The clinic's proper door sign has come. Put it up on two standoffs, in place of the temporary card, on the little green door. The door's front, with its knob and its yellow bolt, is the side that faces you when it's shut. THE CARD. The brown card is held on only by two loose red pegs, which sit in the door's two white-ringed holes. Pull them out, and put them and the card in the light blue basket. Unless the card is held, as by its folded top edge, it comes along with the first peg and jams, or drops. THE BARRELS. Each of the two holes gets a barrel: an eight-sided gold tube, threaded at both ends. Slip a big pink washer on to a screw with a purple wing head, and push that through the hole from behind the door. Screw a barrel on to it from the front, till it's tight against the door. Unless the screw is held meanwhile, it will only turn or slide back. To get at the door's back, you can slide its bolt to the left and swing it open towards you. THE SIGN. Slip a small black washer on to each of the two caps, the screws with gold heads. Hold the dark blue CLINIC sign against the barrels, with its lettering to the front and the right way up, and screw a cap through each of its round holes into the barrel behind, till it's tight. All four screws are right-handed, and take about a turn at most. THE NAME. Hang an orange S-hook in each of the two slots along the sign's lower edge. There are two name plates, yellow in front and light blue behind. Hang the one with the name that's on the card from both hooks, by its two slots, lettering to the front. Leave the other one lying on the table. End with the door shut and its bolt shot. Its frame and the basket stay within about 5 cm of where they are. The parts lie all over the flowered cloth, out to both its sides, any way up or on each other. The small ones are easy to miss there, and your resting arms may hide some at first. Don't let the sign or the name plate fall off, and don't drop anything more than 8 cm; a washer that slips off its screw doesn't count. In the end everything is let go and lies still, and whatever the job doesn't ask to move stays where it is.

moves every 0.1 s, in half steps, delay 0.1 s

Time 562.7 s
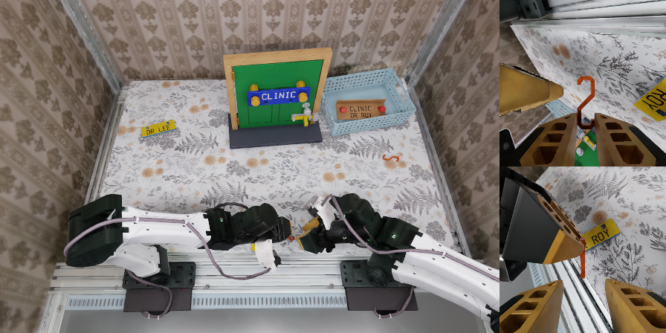C560 R528714318424564514550543575041 L519713324566569530426566514018

R501506498
R501504498
hold
hold
hold
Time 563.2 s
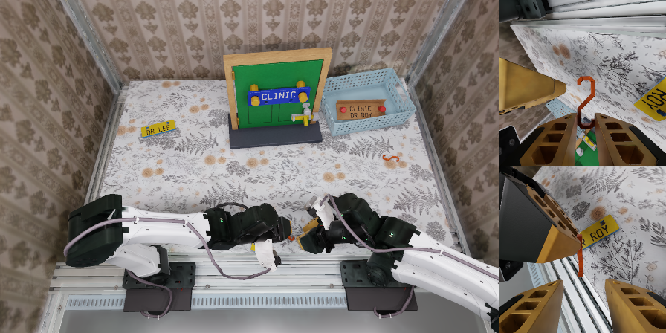C560 R528715318425565513551543575041 L519713324566569530426566514018

R486514495
R475524494
R468530496
R468520506503506502500
R471506516508508506500
R472498517508508509500
